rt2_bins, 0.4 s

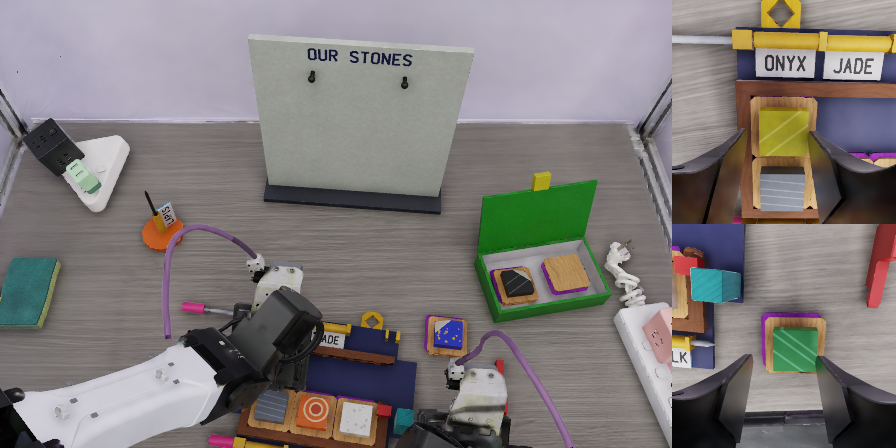R 148 -143 57, 55 -1 -83, -7 -100 -3, 51. L 290 79 43, 56 -9 -82, -14 -99 1, 48. Camera -11 2 861, 54 -1 -84, -1 -100 1

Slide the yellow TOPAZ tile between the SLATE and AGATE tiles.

0 128 129 123 128 128 128 103 128 128 128 128 128 128 118
